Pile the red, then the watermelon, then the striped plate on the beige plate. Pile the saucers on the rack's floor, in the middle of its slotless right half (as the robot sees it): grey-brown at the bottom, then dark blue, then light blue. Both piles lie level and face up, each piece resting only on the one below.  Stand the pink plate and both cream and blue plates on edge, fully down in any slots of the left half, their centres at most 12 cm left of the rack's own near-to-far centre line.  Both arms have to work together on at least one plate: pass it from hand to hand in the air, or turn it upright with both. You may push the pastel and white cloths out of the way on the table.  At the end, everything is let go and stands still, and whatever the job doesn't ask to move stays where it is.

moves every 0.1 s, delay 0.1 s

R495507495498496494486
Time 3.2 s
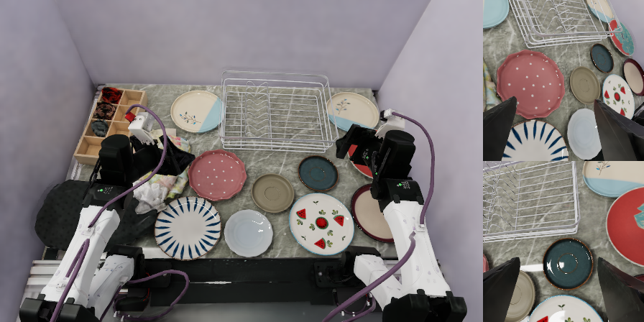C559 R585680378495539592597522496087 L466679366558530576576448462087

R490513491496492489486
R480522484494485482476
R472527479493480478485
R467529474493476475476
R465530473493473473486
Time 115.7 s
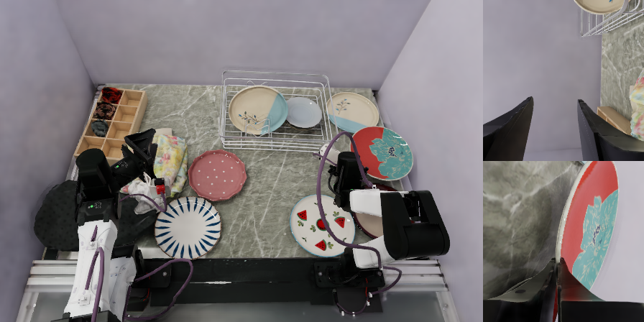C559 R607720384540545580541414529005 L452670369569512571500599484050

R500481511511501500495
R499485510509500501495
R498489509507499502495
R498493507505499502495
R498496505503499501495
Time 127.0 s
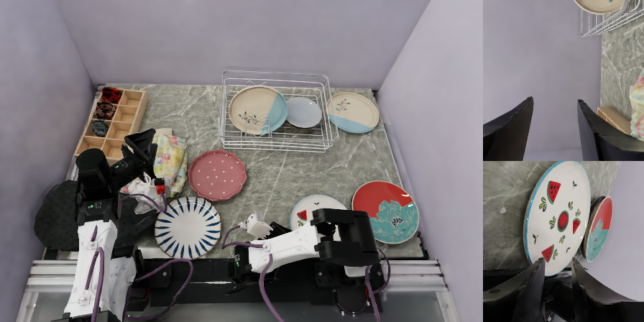C559 R548721321537552577541417537031 L452670369569512571499599484050

R489513482499493512500
R496510490499498509500
R496507493499500508500
R493504493499501508500
R493503493499501508500
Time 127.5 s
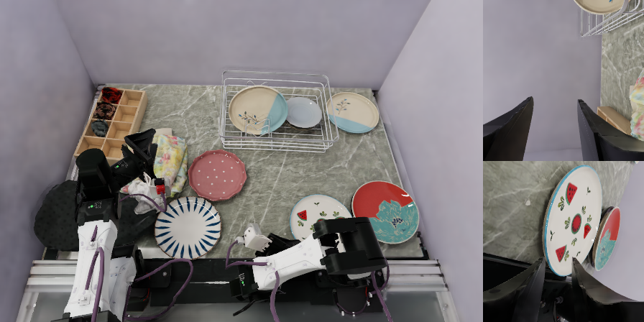C559 R546724318530554579542418540031 L452670369569512571499599484050

R494502494499501507500
R494502494499501507500
R495502494499501506500
R497502495500501504500
R498502497
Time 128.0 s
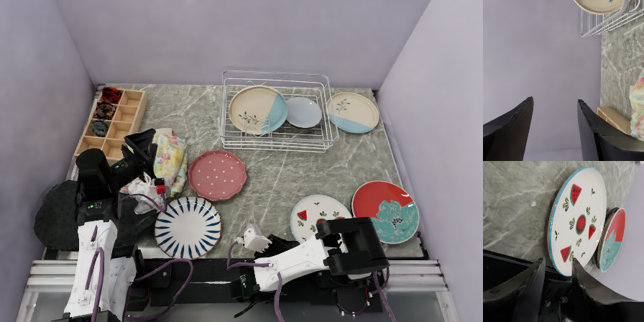C559 R545724317527555579546421540031 L452670369569512571499599484050

R499501498
hold
hold
hold
hold
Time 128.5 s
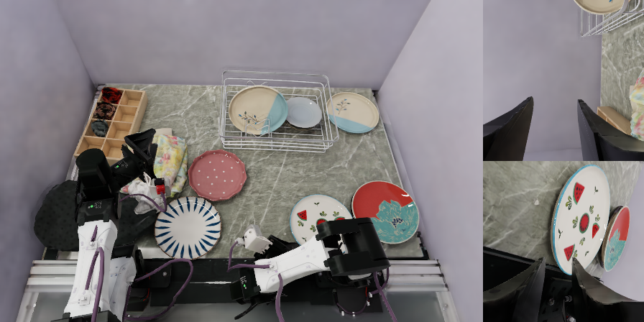C559 R545724316527556579548421539031 L452670369569512571499599484050

R501510503499499501500
R503519506499498503500
R509525510499498501500
R515526514
R514522515
R514519516501499499500
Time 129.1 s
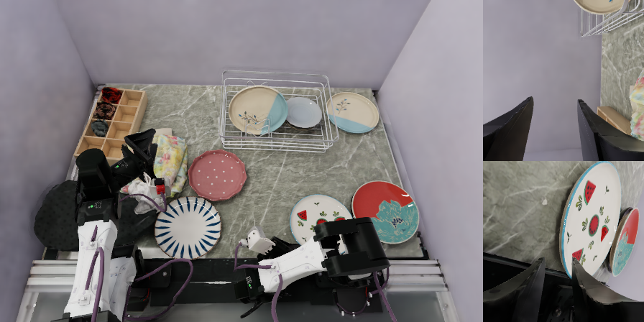C559 R548731317526557578548423541031 L452670369569512571499599484050

R513513515502499498494
R513509515503499497494
R509505512503499497491
R506503510503498497495
R503501508503498498492
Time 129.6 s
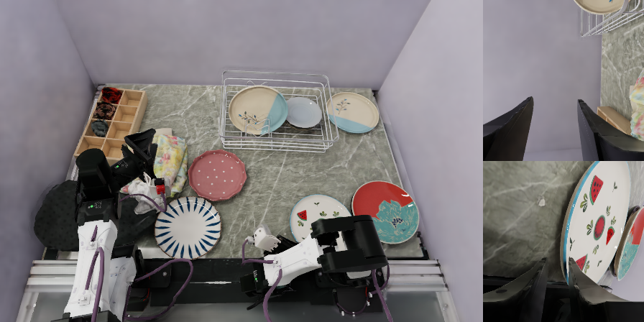C559 R552736320527558577549423541022 L452670369569512571499599484050

R503501508503498497495
R504500508503498497500
R503501507503499498500
R503501507503499498500
R503501507503499498500
R504501507502499498492
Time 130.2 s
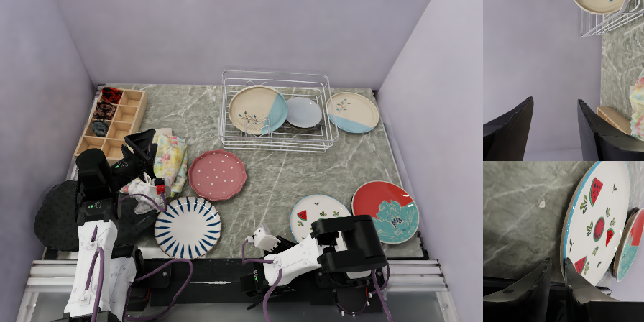C559 R552736321527557578548422541017 L452670369569512571499599484050

R503501505502499498492
R502500503501499498495
hold
hold
hold
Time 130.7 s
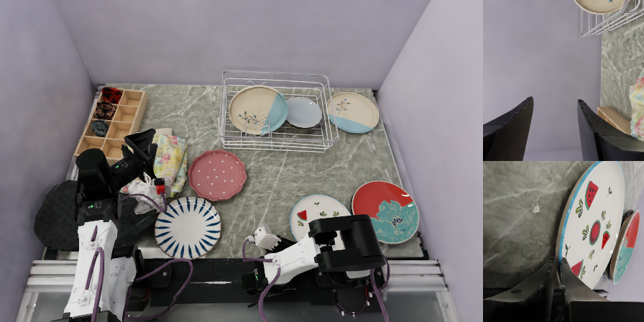C559 R553736322527555579546420540009 L452670369569512571499599484050

R499500499500500500490
R499500499500500500490
R499501499499500501493
R499501499499500501493
R499501499499500501493
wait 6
R500496499500500499493
R501490500501499497493
R501482501502498495493
R502474503503497493493
R503463507503497491493
